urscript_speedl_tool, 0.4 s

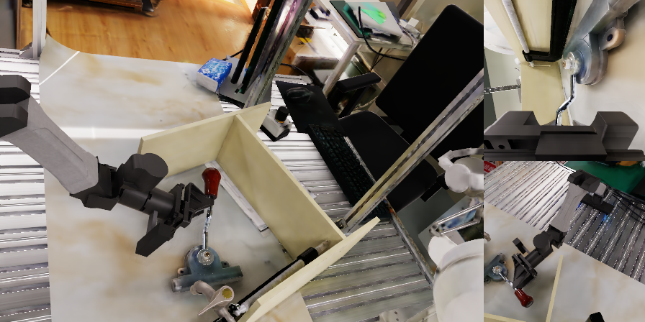R 169 713 555, 95 31 2, -31 95 2, 37. Camera 765, 25 68 69, 94 -34 0

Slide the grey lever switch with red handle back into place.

speedl(in_tool([-0.002, -0.001, 0.000, -0.01, 0.00, 0.00]), a=5)
rq_move(255)
